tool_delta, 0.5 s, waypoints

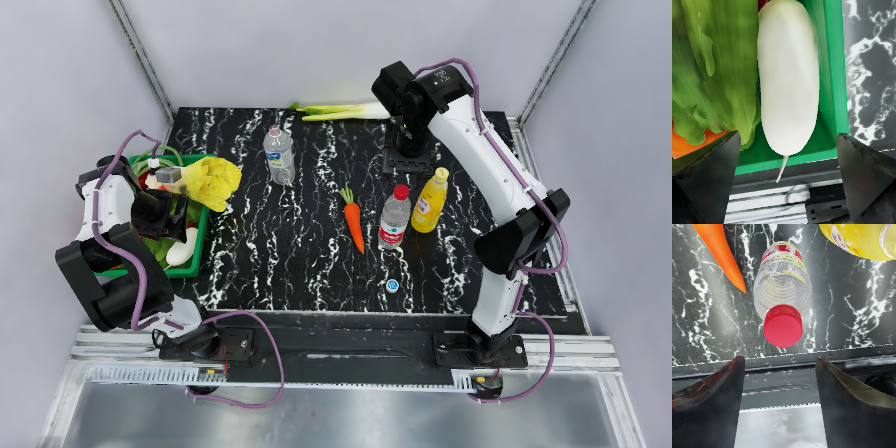R 140 616 482, 5 96 29, 99 -1 -13, 49. L -393 766 435, 11 95 30, 98 -6 -18, 65. Camera 884, 0 85 52, 100 0 0

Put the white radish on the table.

R500500500500500500501 L481503518493481490501
